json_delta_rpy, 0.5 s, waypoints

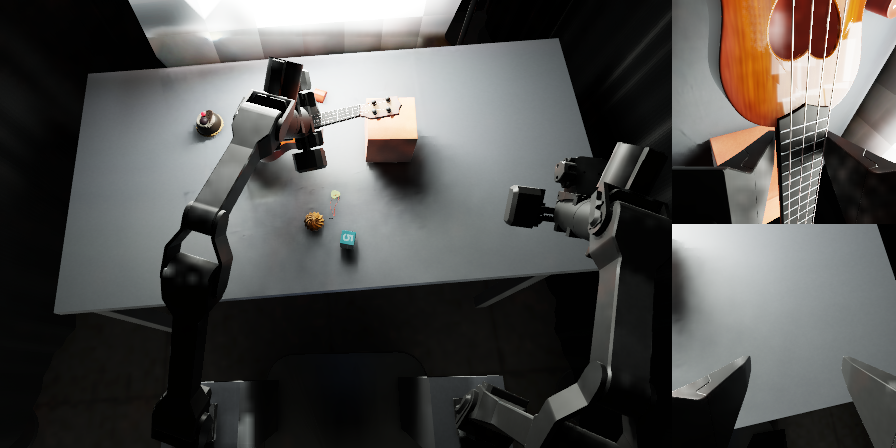R 337 -377 186, 49 -8 -87, -17 -99 -1, 60. L 569 21 107, 50 -37 -78, 86 17 47, 27. Camera 74 -19 866, 34 1 -94, -2 -100 -2

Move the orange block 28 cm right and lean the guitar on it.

{"right": {"position": {"x": -0.2, "y": 0.3, "z": 0.1}, "grip": 0.70}, "left": {"position": {"x": 2.5, "y": -0.8, "z": -21.1}, "rotation": {"roll": 0.3, "pitch": 0.6, "yaw": -0.2}, "grip": 0.00}}
